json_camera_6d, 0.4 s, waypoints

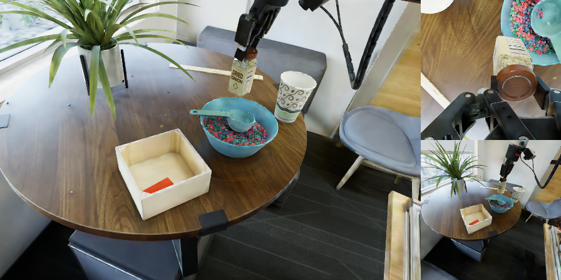R 77 -192 578, -27 63 73, -55 52 -65, 45. Camera 419, 11 -74 -67
{"arm": {"position": [0.077, -0.192, 0.578], "rotation": [0.792, 0.573, -0.210, -0.549, 0.521, -0.654], "gripper": 0.045}}

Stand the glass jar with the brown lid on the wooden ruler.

{"arm": {"position": [0.080, -0.280, 0.723], "rotation": [0.706, 0.648, -0.286, -0.658, 0.449, -0.605], "gripper": 0.004}}
